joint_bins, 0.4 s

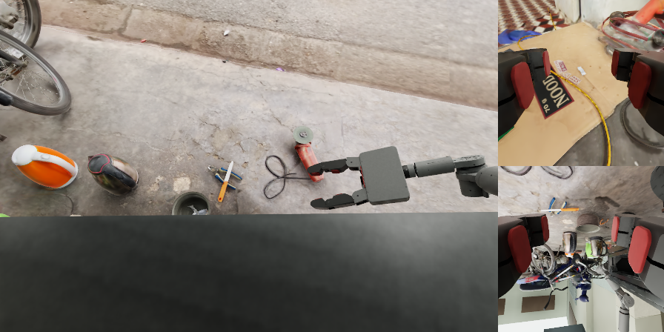R joints 132 -52 -22 25 1 76 33, 427 -248 253, 1 85 -53, -100 2 1, 106. L joints -83 -89 88 -41 -142 -84 26, -46 719 112, -61 61 -51, 73 68 -5, 106. Torso joints 175. Base. Camera 139 1 1092, 41 -1 -91, -1 -100 0

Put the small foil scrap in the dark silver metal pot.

129 131 130 136 125 124 128 255 94 133 121 203 135 158 104 255 126 128 128 128
